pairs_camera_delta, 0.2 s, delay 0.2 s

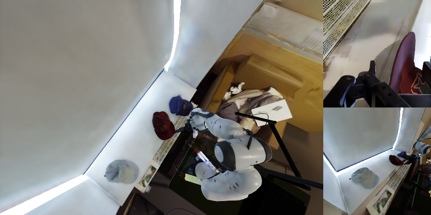R 128 230 1070, -82 44 37, -43 -4 -90, 65. Camera 1112, 0 -23 -97

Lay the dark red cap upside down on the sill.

position x=-41 y=+22 z=+9 rotation rx=+0.1 ry=+0.2 rz=-1.1 grip=-1
